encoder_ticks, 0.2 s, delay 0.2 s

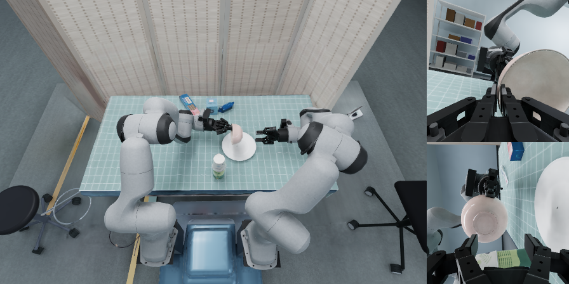R joints -42 35 14 -116 55 88 -103, 481 -252 150, -1 99 -12, -5 -12 -99, 62. L joints 1 45 -13 -106 -86 94 90, 534 -109 153, -17 -98 6, -95 18 26, 5. Camera -170 -20 1188, 51 1 -86, 3 -100 0
1565,2448,2212,723,2679,3047,876,62,2054,2559,1903,844,1071,3118,3071,5

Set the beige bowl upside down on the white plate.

1562,2464,2233,727,2697,3014,879,62,2054,2559,1903,844,1071,3118,3071,0
